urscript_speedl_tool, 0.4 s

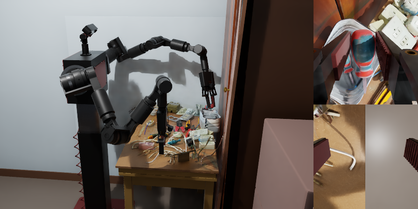R 29 734 1343, 1 100 0, -11 0 -99, 86. L 352 667 1818, 14 88 -45, -86 -12 -50, 32. Camera 847, 0 34 94, 100 0 0

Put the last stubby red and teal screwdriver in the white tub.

speedl(in_tool([0.000, 0.000, 0.000, 0.00, 0.00, 0.00]), a=5) # right
rq_move(0) # right
speedl(in_tool([-0.006, -0.005, 0.020, 0.00, 0.00, 0.00]), a=5) # left
rq_move(255) # left
